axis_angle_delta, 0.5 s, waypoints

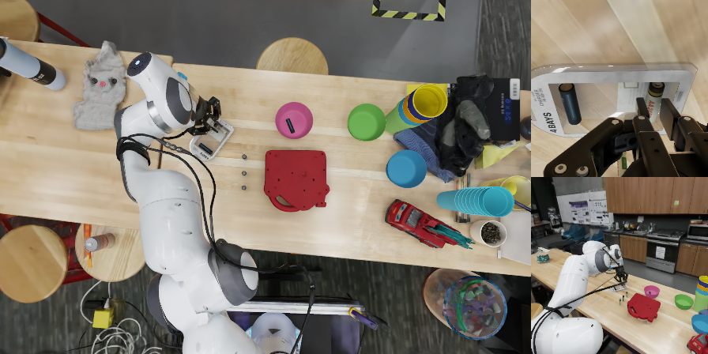R 673 181 31, -20 -32 -92, 78 -62 5, 20. Camera 449 -3 963, 6 3 -100, -1 -100 -3

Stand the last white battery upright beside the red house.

position: -0.6 -0.1 -1.6; rotation: 0.42 0.91 0.07 2.6; gripper: 1.9
